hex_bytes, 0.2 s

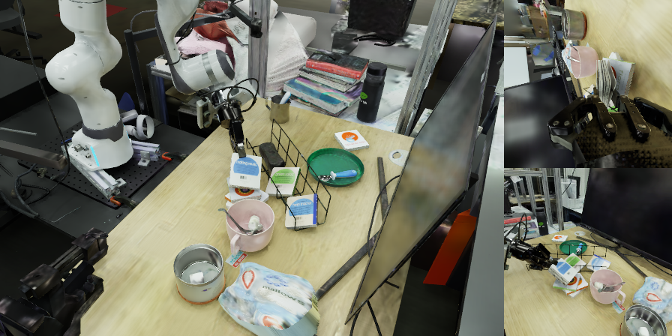R -32 724 909, 24 46 -85, -10 89 45, 29. Camera 832, 0 65 76, 100 0 0

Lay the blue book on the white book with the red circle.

8008017FA7FE806812FFE
